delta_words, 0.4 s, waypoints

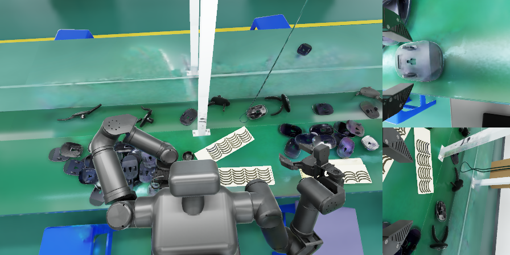R 431 970 394, -36 59 72, 90 2 43, 108. L -187 1194 258, -34 94 -1, 3 0 -100, 80. Camera 1226, -1 89 46, 100 1 0

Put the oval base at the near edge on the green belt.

L left 4 down 10 tipaway 0 open 1
